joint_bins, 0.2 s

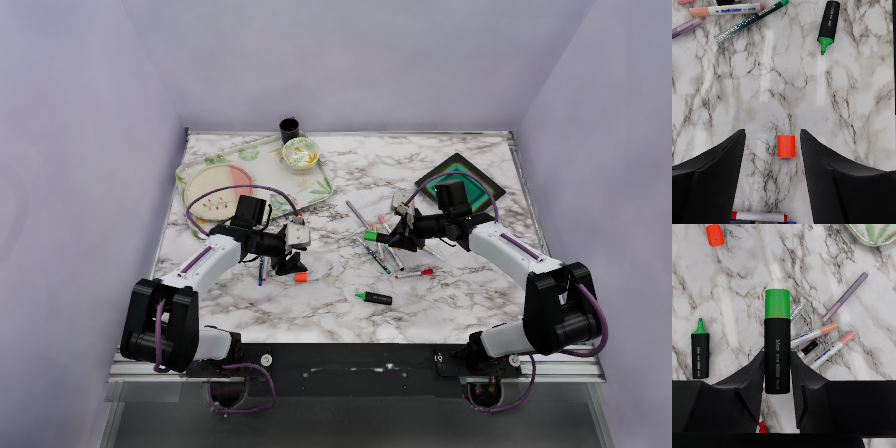R joints 17 83 49 -18 -47 -44, 286 -102 118, 19 82 -54, 98 -22 1, 26. L joints -14 77 42 -27 53 57, 237 126 103, 8 -85 -53, -100 -8 -1, 54. Camera -160 54 966, 50 -1 -87, 0 -100 1

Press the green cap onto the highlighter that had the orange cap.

116 127 126 134 133 137 0 134 129 123 128 129 135 167
